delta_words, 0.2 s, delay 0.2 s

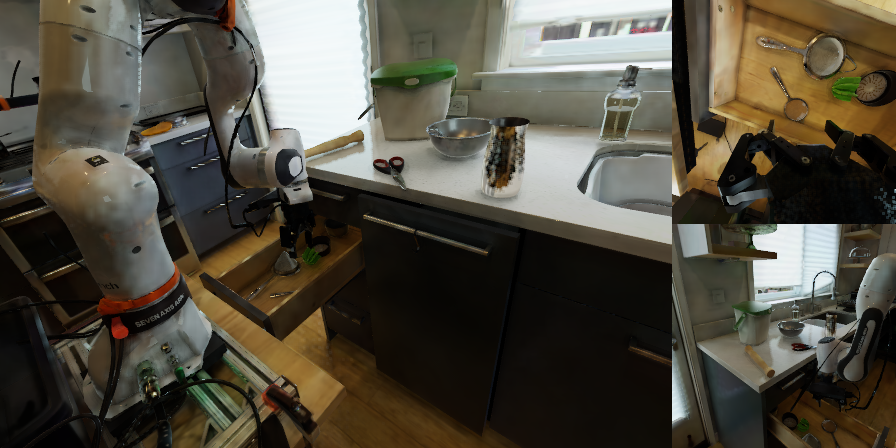R -172 540 792, -4 99 -14, 40 14 91, 89. Camera 368, -7 50 86, 99 13 0

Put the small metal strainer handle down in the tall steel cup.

R right 1 down 39 away 4 cw 1
